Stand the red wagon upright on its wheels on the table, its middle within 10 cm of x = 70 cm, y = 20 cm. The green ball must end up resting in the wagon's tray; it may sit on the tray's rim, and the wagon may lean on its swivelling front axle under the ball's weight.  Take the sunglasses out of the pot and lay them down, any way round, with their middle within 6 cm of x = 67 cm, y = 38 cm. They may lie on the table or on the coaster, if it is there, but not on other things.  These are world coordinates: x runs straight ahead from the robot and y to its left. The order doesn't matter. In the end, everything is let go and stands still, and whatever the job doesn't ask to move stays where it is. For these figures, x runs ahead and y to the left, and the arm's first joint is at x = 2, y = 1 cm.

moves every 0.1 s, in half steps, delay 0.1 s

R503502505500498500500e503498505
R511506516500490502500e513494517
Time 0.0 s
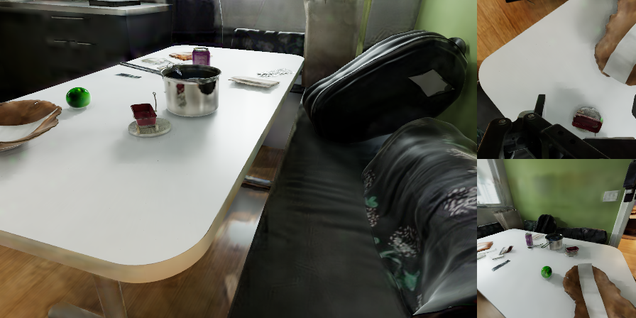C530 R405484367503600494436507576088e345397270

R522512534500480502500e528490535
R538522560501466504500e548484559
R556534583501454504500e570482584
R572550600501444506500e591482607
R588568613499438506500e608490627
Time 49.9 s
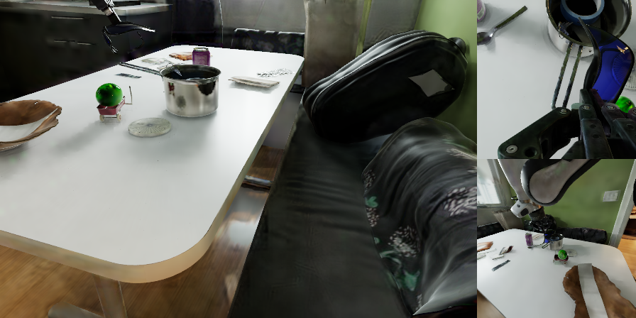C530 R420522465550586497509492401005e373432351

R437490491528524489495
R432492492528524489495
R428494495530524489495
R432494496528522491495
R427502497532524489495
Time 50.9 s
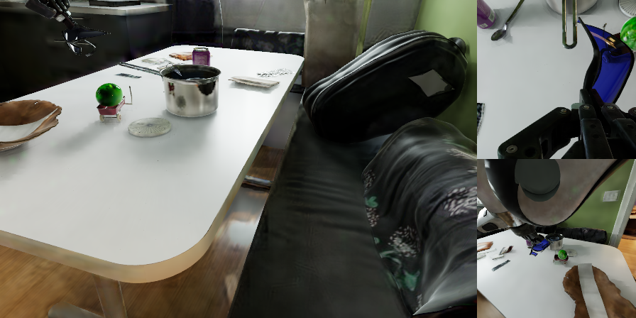C530 R390525467557582507477524406005e359429350

R469558501543534489495
R484576501543534489495
R498588502543532489495
R508568503532522491495
R509566504530520491495
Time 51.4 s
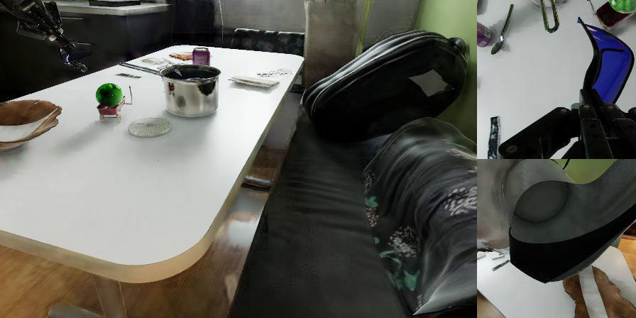C530 R384538466563577511459545421005e353433352

R509558506528518493495
R509554508528516493495
R506538509521510494495
R506530511518506493495
R506524513515506495495
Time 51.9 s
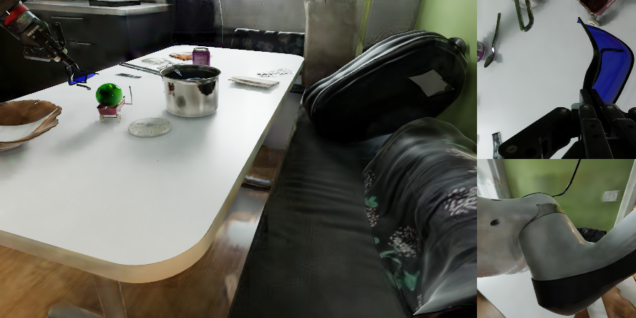C530 R385550465567574512451555432005e350439355

R506514513513502494495
R503514515511500496495
R503514515511498496495
R506516513509498495495
R506516513509496495495
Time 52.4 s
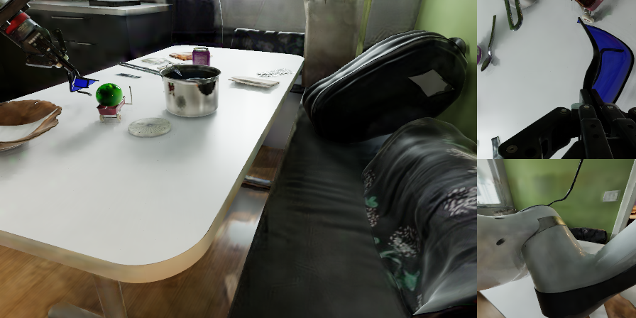C530 R385553465567573512450557435005e349441356

R506512513507496495495
R504512513507496495495
R504512513507496495495
R504510513507496495495
R504510513507496495495
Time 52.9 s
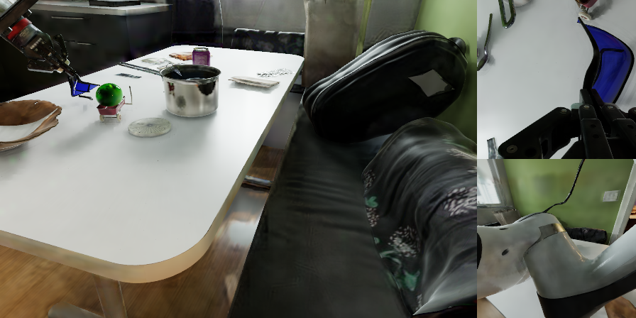C530 R385557465567573513450557435005e349443357

R506506513509496495495
R505502515509496495495
R506498513507496497495
R504496513507498497495
R504496513507498497495
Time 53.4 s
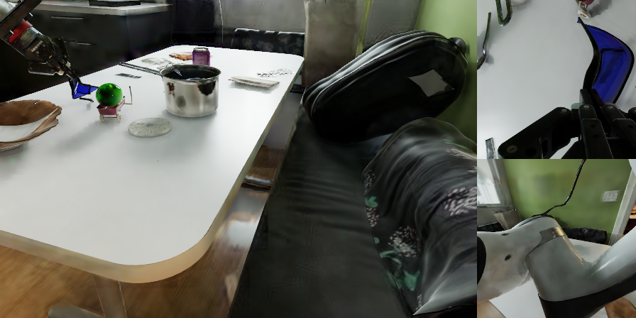C530 R385558465568573513450558435005e349444357

R504498511507498497495
R503500509505496497495
R501500504
hold
hold
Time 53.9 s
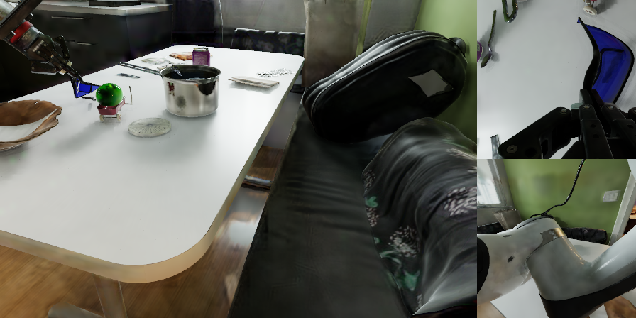C530 R385557467568571516452560436005e349445357

hold
hold
hold
R501500496500500500540
R501500496500500500540
R501500496500500500540
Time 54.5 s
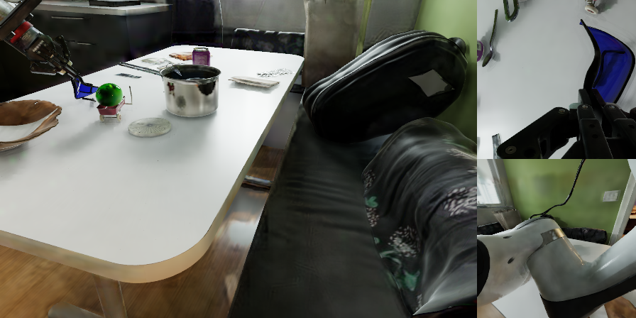C530 R385557467569571516452561436013e348445357

R501500496500502500540
R499500496500502500538
R499500496500500500529
R499500496500500500519
R500498498500500500510
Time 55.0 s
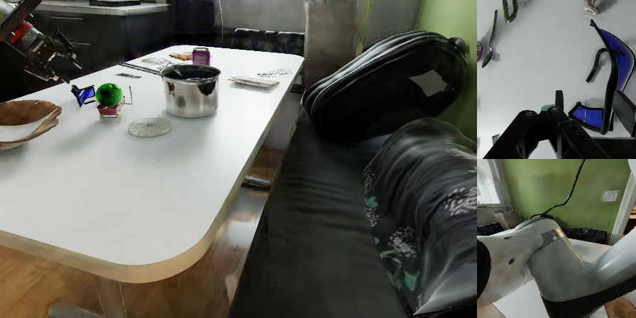C530 R385558467569571516452561436060e348445357

hold
hold
hold
hold
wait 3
R485486495
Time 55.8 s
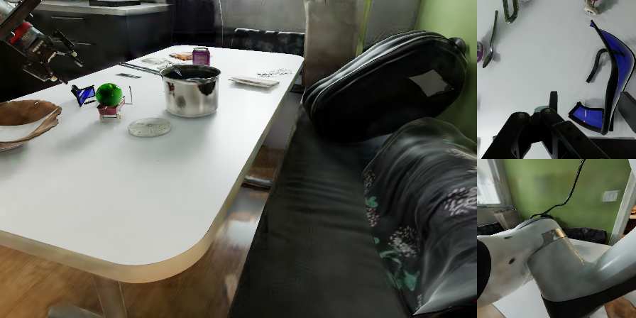C530 R386557467569571516452561437066e348444357

R471472491
R462456487
R458444484
R465428480494504511507
R474416477490504525507
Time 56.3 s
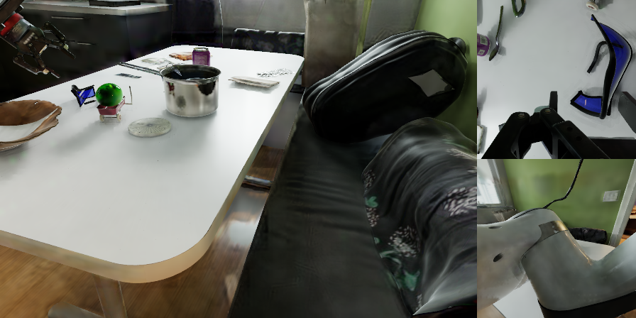C530 R380551467568571519453562437066e347440355

R486402477485504538514
R496392479482502546508
R500390480481502547513
R498396479480500545506
R494434479484498534505
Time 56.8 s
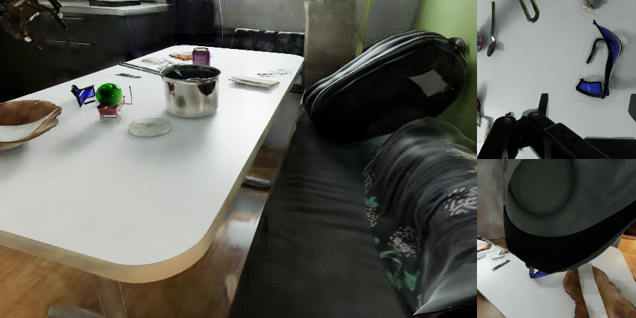C530 R378532467551585514440547436085e354428349

R489470482486498520500
R486500485490498512500
R484516487490498508500
R488516490491498506500
R493512493493498507500
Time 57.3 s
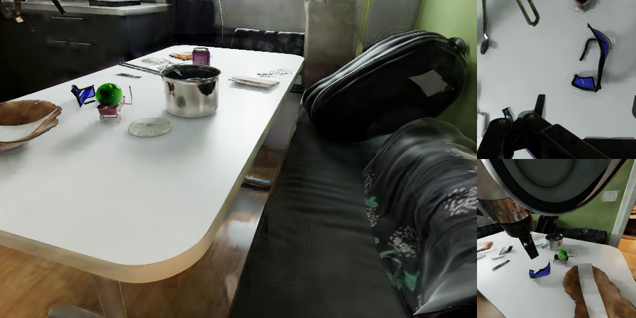C530 R378525465543590511436539434088e358423345

R496506497493500505500
hold
R501500504
R501500508
R500500510
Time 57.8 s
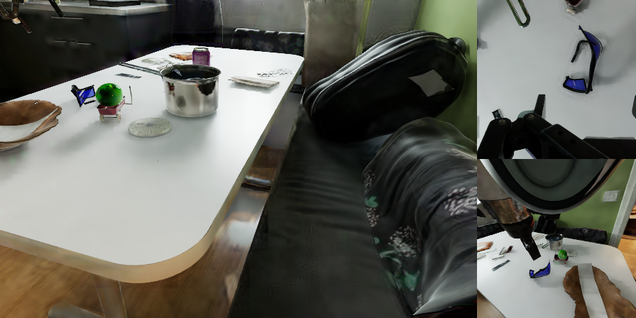C530 R377526463540591508435535432088e359423346

R499502508
R499502506
R499502504
hold
hold
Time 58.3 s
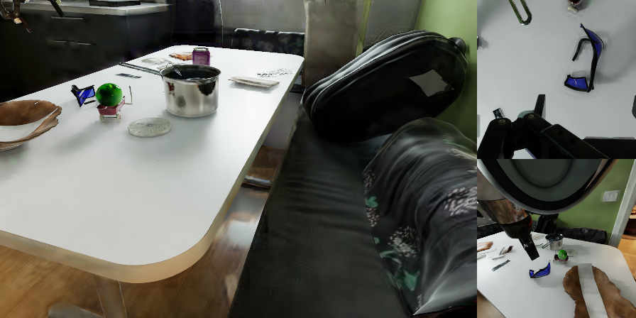C530 R377526464540591508435535432088e359424346

hold
hold
hold
hold
hold
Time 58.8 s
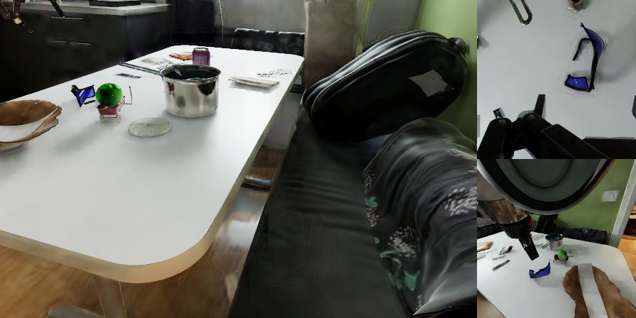C530 R377526465540591508435535433088e359425346

hold
hold
hold
hold
hold
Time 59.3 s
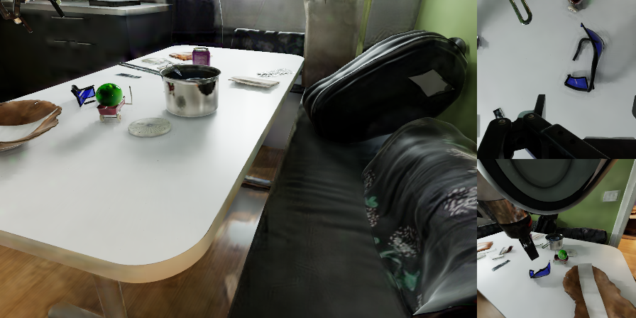C530 R377526465540591508435535433088e359425346

hold
hold
hold
hold
hold
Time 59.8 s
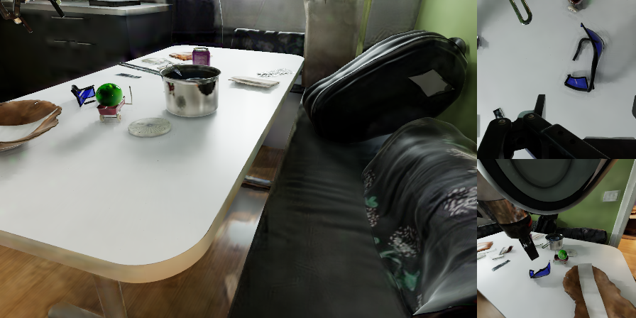C530 R377526465540591508435535433088e359425346

done
